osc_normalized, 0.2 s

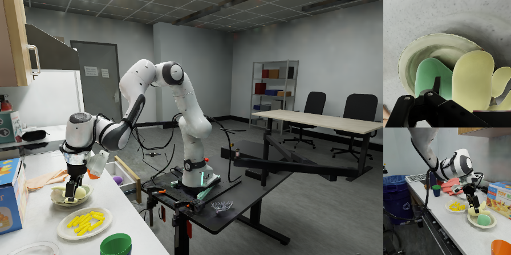R 604 -98 254, 4 -32 -95, 62 75 -23, 87. Camera 869 803 707, -71 -67 -22, -69 73 0

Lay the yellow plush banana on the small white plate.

[0.003, -0.006, -0.015, -0.004, 0.000, -0.006, -1.00]
